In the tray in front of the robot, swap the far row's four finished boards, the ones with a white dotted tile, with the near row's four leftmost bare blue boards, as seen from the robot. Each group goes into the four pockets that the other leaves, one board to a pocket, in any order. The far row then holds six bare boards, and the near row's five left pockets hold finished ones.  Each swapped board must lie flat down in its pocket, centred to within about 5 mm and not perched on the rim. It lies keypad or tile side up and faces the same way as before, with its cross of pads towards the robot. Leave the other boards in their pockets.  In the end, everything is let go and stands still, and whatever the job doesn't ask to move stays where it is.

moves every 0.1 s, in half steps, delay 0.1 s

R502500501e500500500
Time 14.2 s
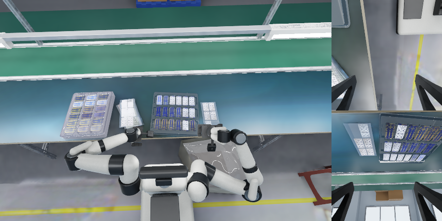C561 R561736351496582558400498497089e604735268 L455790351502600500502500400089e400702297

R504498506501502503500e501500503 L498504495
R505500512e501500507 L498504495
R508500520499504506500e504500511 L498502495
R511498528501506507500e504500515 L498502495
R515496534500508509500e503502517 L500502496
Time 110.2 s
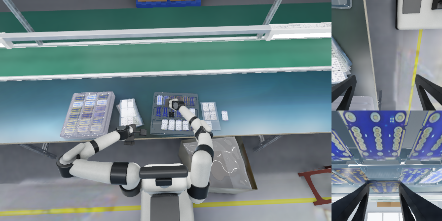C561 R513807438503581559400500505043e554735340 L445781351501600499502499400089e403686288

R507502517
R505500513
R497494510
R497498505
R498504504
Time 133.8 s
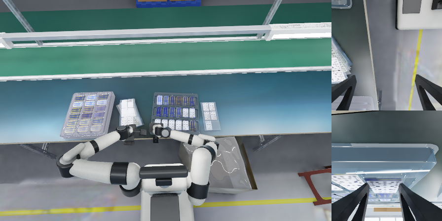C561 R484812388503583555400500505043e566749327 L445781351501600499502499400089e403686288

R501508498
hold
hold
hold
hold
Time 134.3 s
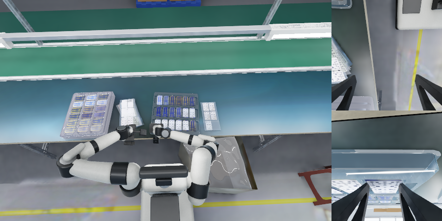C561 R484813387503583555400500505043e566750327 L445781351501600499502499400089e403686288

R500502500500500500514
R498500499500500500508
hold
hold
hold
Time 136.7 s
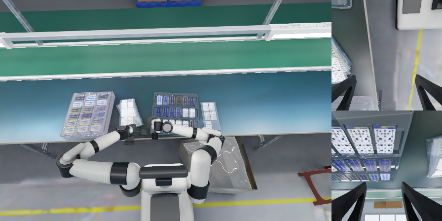C561 R484785385502583555400500505052e571736331 L445781351501600499502499400089e403686288

hold
hold
hold
hold
hold
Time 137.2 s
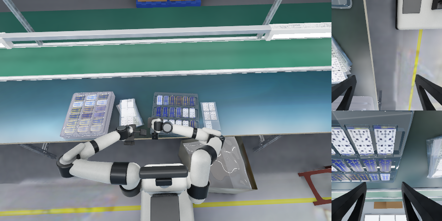C561 R484785385502584555400500505052e571736331 L445781351501600499502499400089e403686288

hold
hold
hold
hold
hold
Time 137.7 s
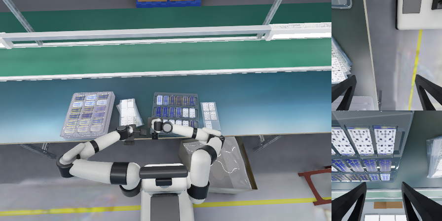C561 R484785385502584555400500505052e571736331 L445781351501600499502499400089e403686288

done
